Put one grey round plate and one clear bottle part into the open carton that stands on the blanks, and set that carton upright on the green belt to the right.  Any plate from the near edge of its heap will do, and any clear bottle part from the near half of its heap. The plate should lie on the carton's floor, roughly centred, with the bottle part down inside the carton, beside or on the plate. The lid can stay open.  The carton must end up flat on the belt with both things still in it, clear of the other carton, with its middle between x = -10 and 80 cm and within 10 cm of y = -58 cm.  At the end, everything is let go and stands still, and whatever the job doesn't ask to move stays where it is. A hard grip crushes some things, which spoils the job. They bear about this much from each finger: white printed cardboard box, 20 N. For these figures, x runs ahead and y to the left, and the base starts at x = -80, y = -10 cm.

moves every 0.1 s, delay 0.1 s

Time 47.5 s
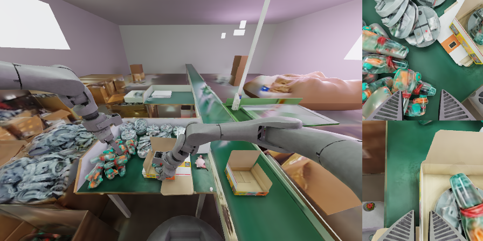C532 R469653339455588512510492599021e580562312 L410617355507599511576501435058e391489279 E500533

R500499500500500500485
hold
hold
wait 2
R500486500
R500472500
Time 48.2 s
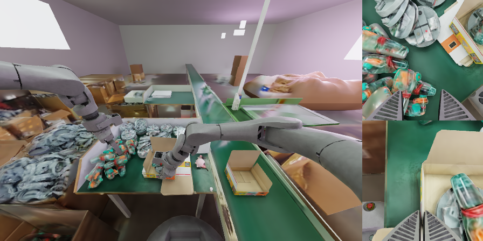C532 R469652339455589511510492599005e580562313 L410617355507599511576501435058e391489279 E500533

R500463503
R501463503
R501477504
R500491504e501490504
R500498502e501493502
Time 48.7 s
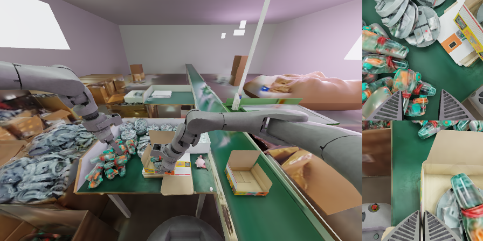C532 R469639339455589511510493599005e579557315 L410617355507599511576501435058e391489279 E500533

R499497502
R500498502
hold
hold
hold
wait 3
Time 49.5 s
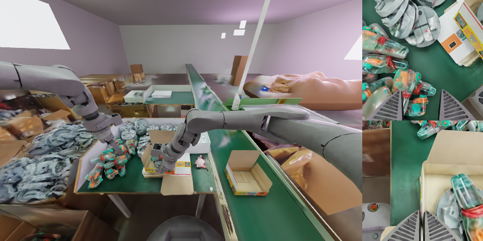C532 R469639339455588512510492599005e580555316 L410617355507599511576501435058e391489279 E500533

hold
R503494501500501500500
R506488503500502500500
R515476510501505500500
R522469513501507500500e518475503
R532466519501509500500e526469501
R537461527502511500500
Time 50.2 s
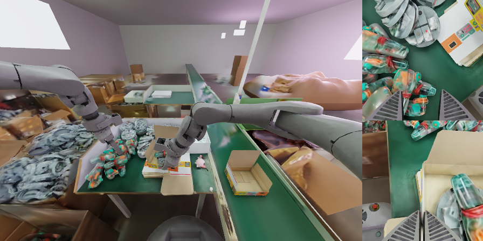C532 R476630341456589514517493598005e585550316 L410617355507599511576501435058e391489279 E500533

R536468527501511500500
R534478523501509500500
R532482519501508500500e523479492
R520488512501506499500e515480495
R520488516501506500500
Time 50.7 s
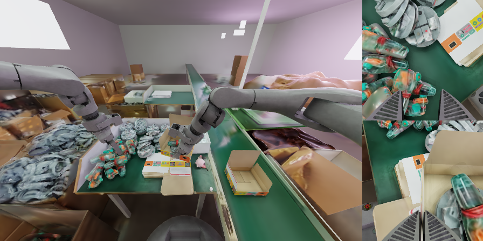C532 R492618350459589521532492594005e597540313 L410617355507599511576501435058e391489279 E500533

R525488518501507500500
R532488520500509500500
R521491513500506500500
R522493514501506500500
R528493517501508500500e516489489
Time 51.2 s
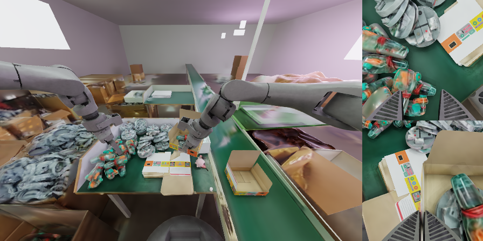C532 R503614356461589526543492590005e604535309 L410617355507599511576501435058e391489279 E500533

R533492521501509500500e518487487
R520492515501506500500
R521495514500506500500
R528497517500508500500
R535498520500509500500
